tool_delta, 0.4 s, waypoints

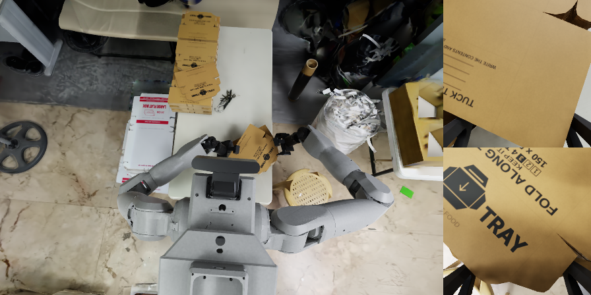R 328 1362 426, -54 83 -10, -20 -1 98, 81. L 73 1366 380, 59 80 -9, -15 -1 -99, 83. Camera 1470, 1 95 30, 100 -1 0

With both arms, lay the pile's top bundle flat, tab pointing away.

R497502504500499499497 L497500503502500500496
